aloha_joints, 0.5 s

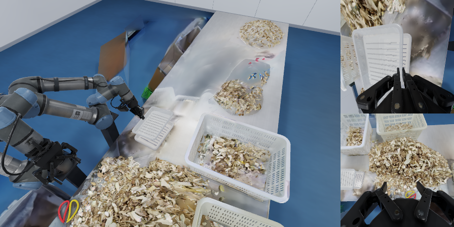R joints -73 -55 -111 -77 83 15, 373 -274 417, 47 0 -88, -3 -100 -1, 87. L joints -36 -46 -154 -54 65 143, 338 260 135, 49 -4 -87, -87 6 -49, 9. Camera 837 -349 1102, -27 58 -77, 90 43 0
[-0.627, -0.796, -2.684, -0.940, 1.132, 2.501, 0.10, -1.279, -0.952, -1.940, -1.351, 1.441, 0.269, 1.00]

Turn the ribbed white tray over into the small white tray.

[-0.777, -1.037, -2.670, -0.757, 1.288, 2.393, 0.00, -1.279, -0.952, -1.940, -1.351, 1.441, 0.269, 1.00]
